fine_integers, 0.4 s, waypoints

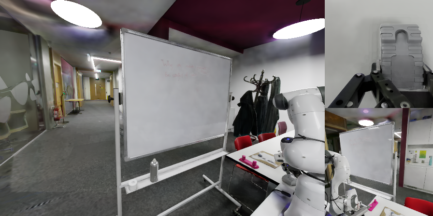R 120 -439 27, -14 -35 -93, -93 38 0, 56. Camera -43 806 639, 86 -49 -14, -49 -87 4
12037,-43946,2677,15659,-23303,3057,5571

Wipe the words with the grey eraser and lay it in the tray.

13367,-43747,11166,12231,-24014,4141,1597
